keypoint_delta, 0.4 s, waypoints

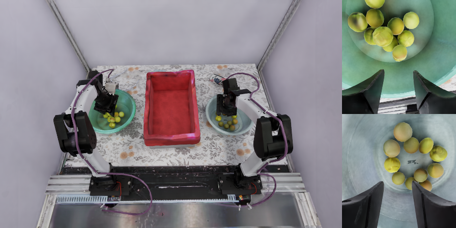R 275 867 510, 4 92 39, 100 -1 -9, 47. L -332 840 501, 7 97 23, 96 -1 -27, 46. Camera 956, -1 86 50, 100 1 0

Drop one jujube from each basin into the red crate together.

R491554511504498505494499505 L510556500481499522485499483
